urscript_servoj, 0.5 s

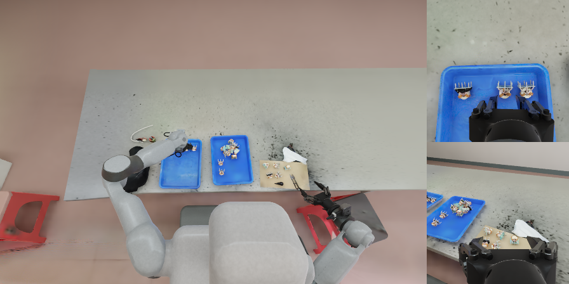R joints 84 -75 -85 115 4 -29 -79, 294 -455 236, 76 30 -57, 36 -93 -1, 89. L joints -15 -56 81 -72 -130 33 -39, 574 194 50, 26 -2 -97, -5 -100 1, 39. Camera 58 30 1336, 40 -1 -92, -1 -100 0
servoj([1.4642, -1.3009, -1.4873, 2.0147, 0.0706, -0.5104, -1.3818]) # right
rq_move(0) # right
servoj([-0.2681, -0.9693, 1.4133, -1.2568, -2.2645, 0.5771, -0.6807]) # left
rq_move(143) # left

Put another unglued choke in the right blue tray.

servoj([-0.2536, -1.0349, 1.4952, -1.1484, -2.2624, 0.5417, -0.5908]) # left
rq_move(155) # left
